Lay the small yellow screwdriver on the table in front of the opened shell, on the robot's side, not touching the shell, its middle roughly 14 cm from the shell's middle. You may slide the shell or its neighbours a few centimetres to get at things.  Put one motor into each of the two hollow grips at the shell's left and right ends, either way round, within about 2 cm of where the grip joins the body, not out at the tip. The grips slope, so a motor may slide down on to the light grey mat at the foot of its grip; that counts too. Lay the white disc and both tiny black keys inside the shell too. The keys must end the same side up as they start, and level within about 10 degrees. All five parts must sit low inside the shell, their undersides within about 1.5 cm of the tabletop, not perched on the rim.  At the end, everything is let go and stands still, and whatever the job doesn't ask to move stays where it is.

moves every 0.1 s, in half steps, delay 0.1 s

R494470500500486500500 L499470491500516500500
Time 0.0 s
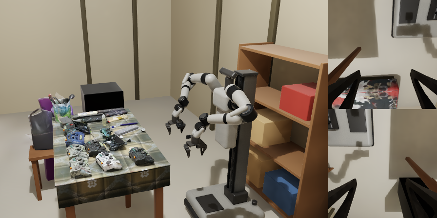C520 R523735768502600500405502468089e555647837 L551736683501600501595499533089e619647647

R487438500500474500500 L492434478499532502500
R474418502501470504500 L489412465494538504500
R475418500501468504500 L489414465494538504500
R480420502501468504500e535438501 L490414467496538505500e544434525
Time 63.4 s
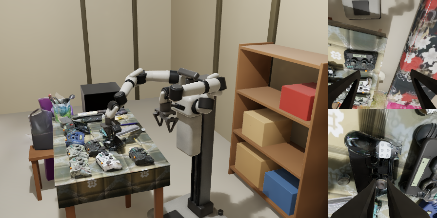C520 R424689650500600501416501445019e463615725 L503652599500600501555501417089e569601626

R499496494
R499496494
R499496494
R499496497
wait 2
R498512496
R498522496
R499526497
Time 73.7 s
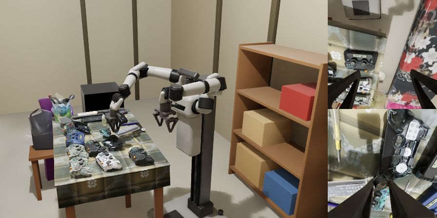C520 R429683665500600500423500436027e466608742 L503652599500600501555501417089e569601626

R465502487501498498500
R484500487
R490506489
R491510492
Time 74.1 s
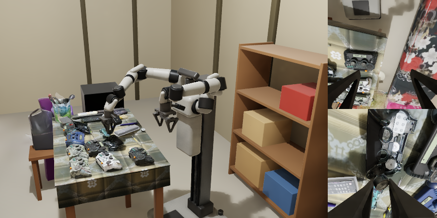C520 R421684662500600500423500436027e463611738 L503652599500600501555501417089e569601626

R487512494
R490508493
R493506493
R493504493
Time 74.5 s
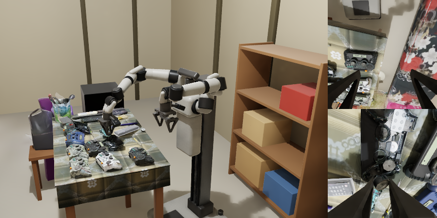C520 R419687662501600501423501436027e462613737 L503652599500600501555501417089e569601626

R491504492
R491504492499498502500
R493504493
R494500494
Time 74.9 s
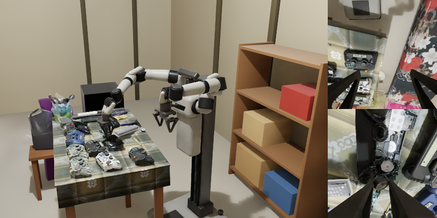C520 R418689661501600501424501435027e462614736 L503652599500600501555501417089e569601626

R496498495
R498496496
R498496496
R498496496
R498496496
R498496496
R499496497
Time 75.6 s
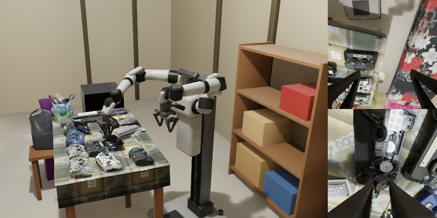C520 R418689661500600501424501435027e462614736 L503652599500600501555501417089e569601626

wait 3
R501512498
R502522497
R503528499
R502518501
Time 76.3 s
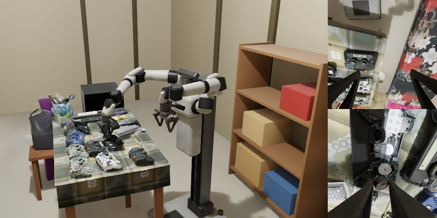C520 R418691660500600499424499434027e461615735 L503652599500600501555501417089e569601626

R501514503
R499512502
R501514503
R501514503
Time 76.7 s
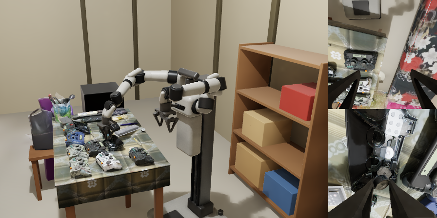C520 R418693659500600499425499434027e460617735 L503652599500600501555501417089e569601626

R499516504
R501516506
R500512507
R498506506
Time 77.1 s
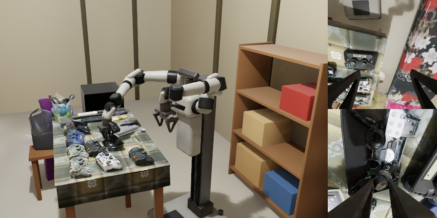C520 R418695659500600499425499434027e460618734 L503652599500600501555501417089e569601626

R499504504
R499504504
R499504504
R499502504
R499502504
hold
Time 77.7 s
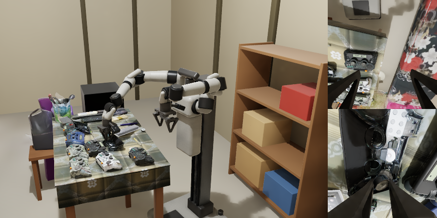C520 R418696659500600499425499434027e460618734 L503652599500600501555501417089e569601626

hold
hold
R499500502500500500514
R500498500500500500506
R500498500
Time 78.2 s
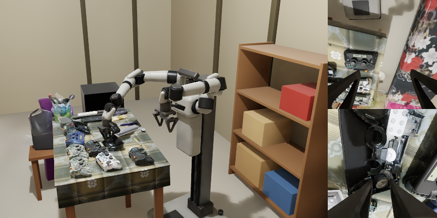C520 R418696659500600499425500434034e460618734 L503652599500600501555501417089e569601626

hold
hold
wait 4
R500478500
R500458500
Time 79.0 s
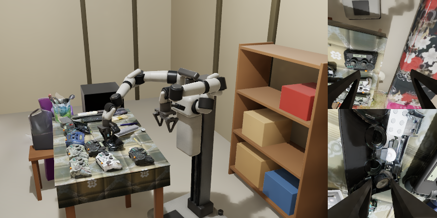C520 R418696659500600499425500434033e460617735 L503652599500600501555501417089e569601626

R517434514500502500500
R532420528
R547442538
R553476547498502499500
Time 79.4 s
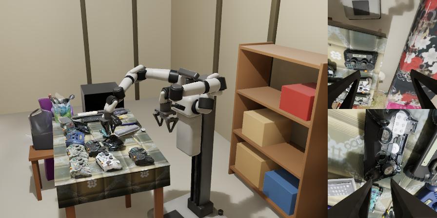C520 R422684663499600499424499435033e464612739 L503652599500600501555501417089e569601626

R557498552
R554498549501504498500
R553490544
R554490542
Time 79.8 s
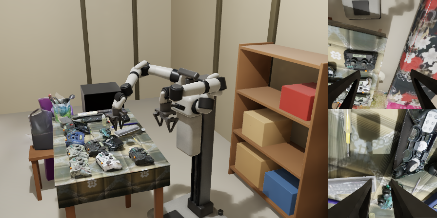C520 R433684673500600500423500436033e469607750 L503652599500600501555501417089e569601626

R555494548498502499500
R554496549
R553494547497504501500
R554494545
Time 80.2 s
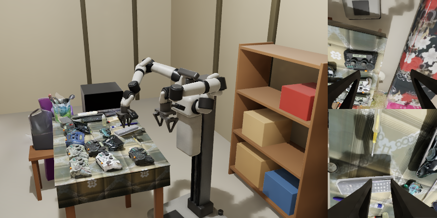C520 R444684683500600500422500437033e475604760 L503652599500600501555501417089e569601626

R556494546e533498552
R554494545500502500500e535500552
R553498547
R549498542500502500500
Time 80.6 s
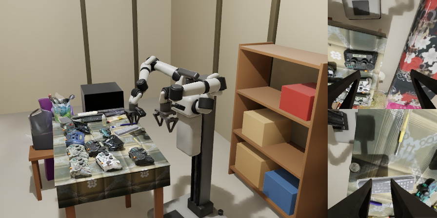C520 R454683691500600500421500438033e481603768 L503652599500600501555501417089e569601626

R542498535
R531496525
R519498515
R511506509499502502500
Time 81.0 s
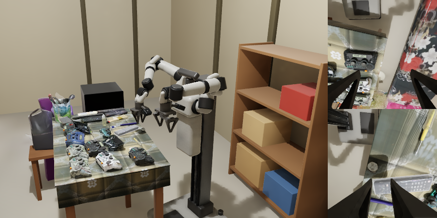C520 R463684699501600500421501439033e489603776 L503652599500600501555501417089e569601626

R512514508e516490498
R516518508e517488497
R509508501
R504502498
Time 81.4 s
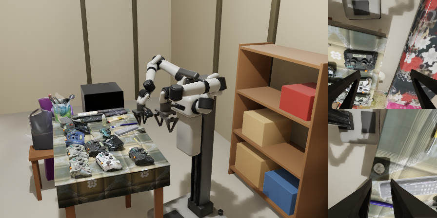C520 R465688702500600501420501441033e491602777 L503652599500600501555501417089e569601626

R507504500
R509508501
R512508500e510490495
R512508500e512488493
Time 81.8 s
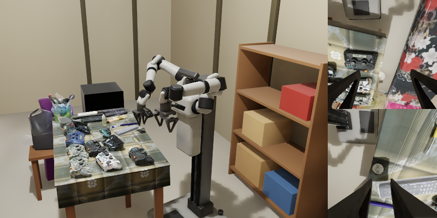C520 R465689702500600500420500441033e492602776 L503652599500600501555501417089e569601626

R506500499
R502496494
R502496494
R502496497
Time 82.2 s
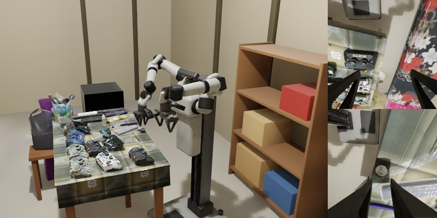C520 R466690703500600501420500440033e493601776 L503652599500600501555501417089e569601626

R502498497
R502496497
R504498498
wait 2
R500514500500502500509
R499526502500502500509
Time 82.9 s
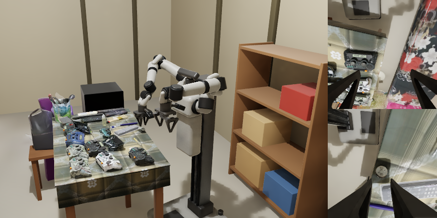C520 R466690702500600500420500440035e493601776 L503652599500600501555501417089e569601626

R501528503501500498505
R501522506
R498516503
R498516503e499492487
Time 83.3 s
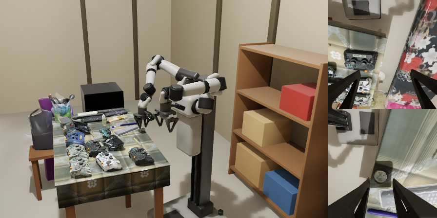C520 R467694702500600499420499440041e490602774 L503652599500600501555501417089e569601626

R498516503e499492487
R500510500
R497508498
R500510500
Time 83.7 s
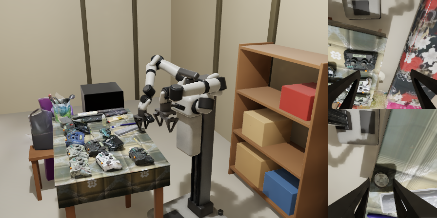C520 R467697703500600500420500440041e490601772 L503652599500600501555501417089e569601626

R500510500
R500506500
hold
hold
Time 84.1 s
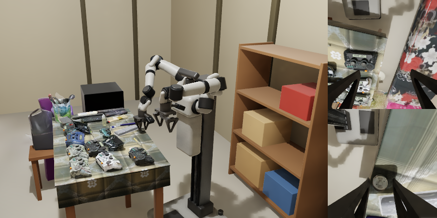C520 R466699702500600500420500440041e488601772 L503652599500600501555501417089e569601626

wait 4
R500500500500500500495
R500500500500500500495
R500500500500500500491
R500498500500500500491
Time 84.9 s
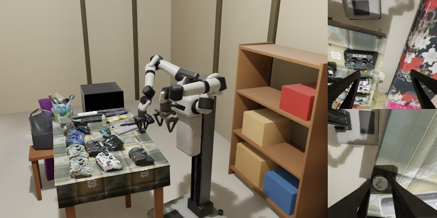C520 R466699702500600500420500440035e488601772 L503652599500600501555501417089e569601626

R500498500500500500491
R500498500500500500491
R500498500500500500491
R500498500500500500491
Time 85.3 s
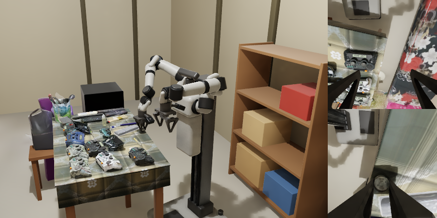C520 R466699702500600500420500440025e488601771 L503652599500600501555501417089e569601626

R499498502500500500495
R499500502500500500495
R500498500500500500495
R500498500500500500505
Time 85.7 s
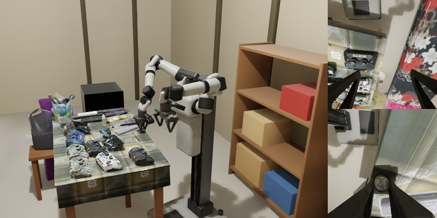C520 R466699702500600500420500440025e488601771 L503652599500600501555501417089e569601626

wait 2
R500480500
R500460500
R493432488499504502500
R486410474498506503500
R474434456499506502500
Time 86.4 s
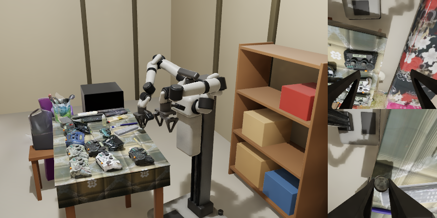C520 R466690701501600500419501441025e491600773 L503652599500600501555501417089e569601626

R467472445500506500500
R474496445502504497500
R475500443501504498500
R469500437
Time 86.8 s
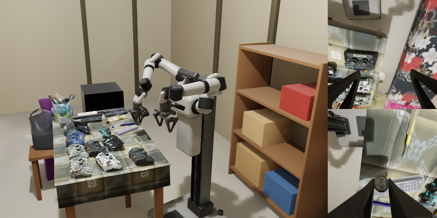C520 R460683692500600499417500445025e488597766 L503652600500600501555501417089e569601626

R471504438502504501500
R473506439
R471504435501504498500
R471502438
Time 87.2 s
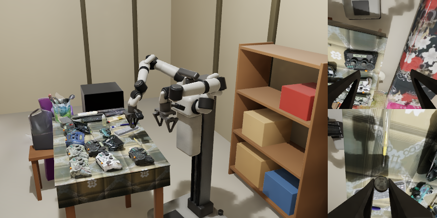C520 R452683678499600499415499448025e479598752 L503652600500600501555501417089e569601626

R473502439501504498500
R474504438501504498500
R472502436501504498500
R473504439
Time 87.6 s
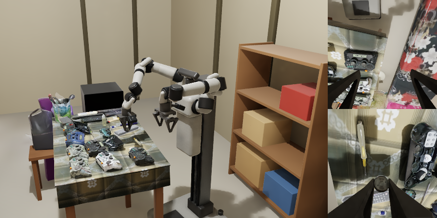C520 R446682667500600499413499451025e474600741 L503652600500600501555501417089e569601626

R472502436501504498500
R474502438
R474504438500504500500
R475506443
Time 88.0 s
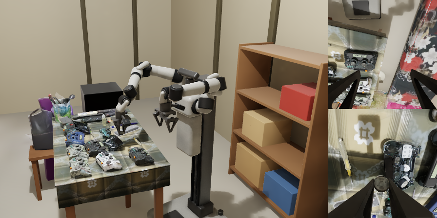C520 R439682654500600499411500454025e470604729 L503652600500600501555501417089e569601626

R482504450503502499500
R487504458
R496502473e493516478
R499510483498500499500e490516489
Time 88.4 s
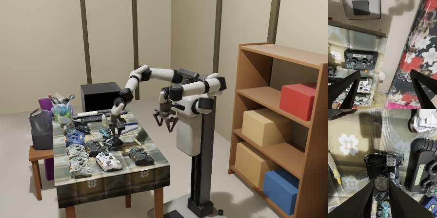C520 R433683644500600500410500456025e469608718 L503652600500600501555501417089e569601626

R496516488
R493518488500504500500
R496514488
R496512488
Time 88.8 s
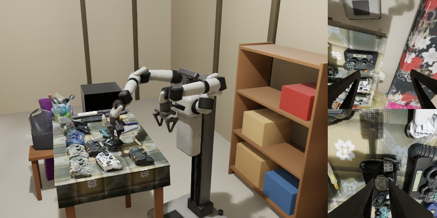C520 R433686641501600499410500457025e468611716 L503652599500600501555501417089e569601626

R495508490
R497508491
R497506491
R497506491
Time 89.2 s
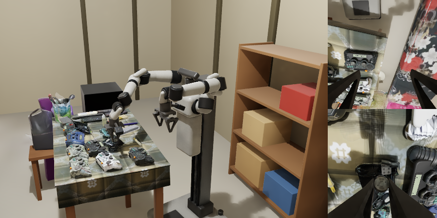C520 R432688640500600500409500458025e468612714 L503652599500600501555501417089e569601626

R498504492
R502502494
R502498494
R501498496
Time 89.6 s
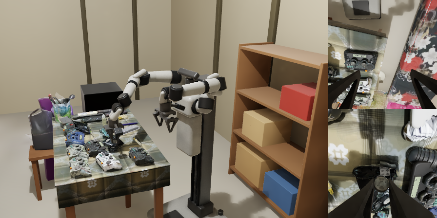C520 R431689639500600500409500458025e468614713 L503652599500600501555501417089e569601626

R501498496
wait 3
R500512500500502500500
R501522503
R499526504
R498516506
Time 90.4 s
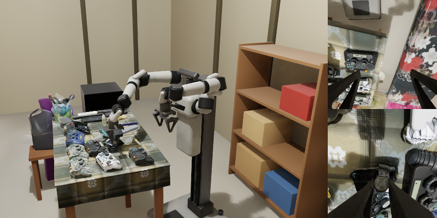C520 R431691638500600499409499458025e467615712 L503652599500600501555501417089e569601626

R499512504
R501512503
R502514504
R502514504
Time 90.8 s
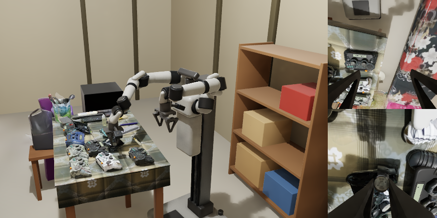C520 R430693639500600499409499458025e466616712 L503652599500600501555501417089e569601626

R503514502
R503514502
R503510502
R502504504
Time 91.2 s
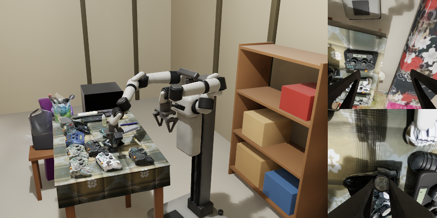C520 R431695638500600499409499458025e466617712 L503652599500600501555501417089e569601626

R502502504
hold
R502502504
R502502504
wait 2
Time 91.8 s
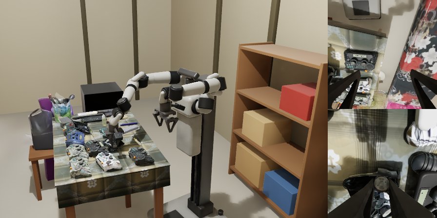C520 R431696638500600499409499458025e466617712 L503652599500600501555501417089e569601626

hold
R500498500500502500514
R500498500500502500505
hold
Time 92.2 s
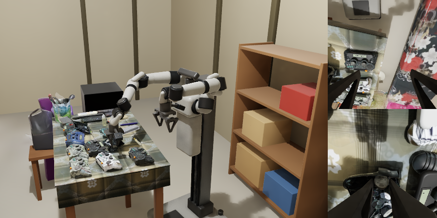C520 R431696639500600499409500459031e466617712 L503652599500600501555501417089e569601626

hold
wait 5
R500482500
R500464500
R493442514
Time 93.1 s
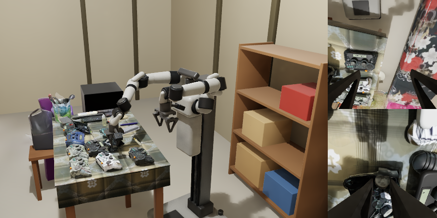C520 R431695639500600499409500459030e466617713 L503652599500600501555501417089e569601626

R485430526
R472440544
R473460545
R478476545
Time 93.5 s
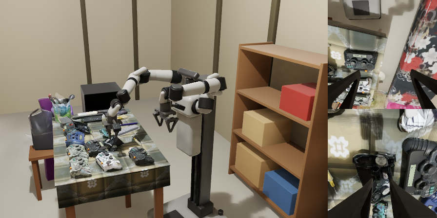C520 R428683644499600499409499459030e468611717 L503652599500600501555501417089e569601626

R489488528
R491490521
R492486519
R493488522
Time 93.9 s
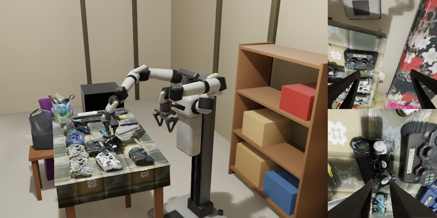C520 R425681649500600499408499460030e468609722 L503652599500600501555501417089e569601626

R490490522
R492492516
R495492511
R497494512
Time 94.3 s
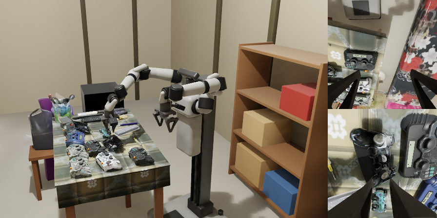C520 R423680652500600499408499460030e468607725 L503652599500600501555501417089e569601626

R496494514
R496494514
R495492511
R498494506
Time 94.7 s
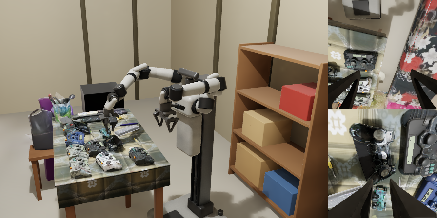C520 R423679654500600499408500460030e468607726 L503652599500600501555501417089e569601626

R499496504
R499498504
R499498504
R501498503
R501498503
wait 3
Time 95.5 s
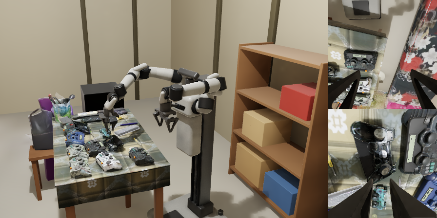C520 R422679655500600499409500460030e468607726 L503652599500600501555501417089e569601626

hold
hold
hold
hold
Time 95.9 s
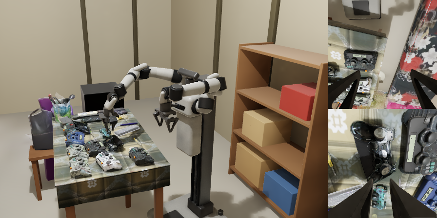C520 R422679655500600499409500459030e468607727 L503652599500600501555501417089e569601626

hold
hold
hold
hold
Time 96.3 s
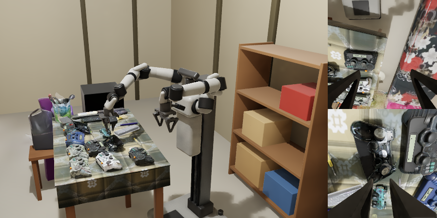C520 R422679655500600499409500459030e468607727 L503652599500600501555501417089e569601626

hold
hold
hold
hold
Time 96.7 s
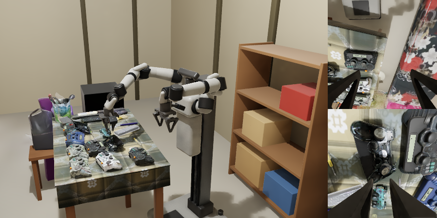C520 R422679655500600499409500459030e468607727 L503652599500600501555501417089e569601626

done
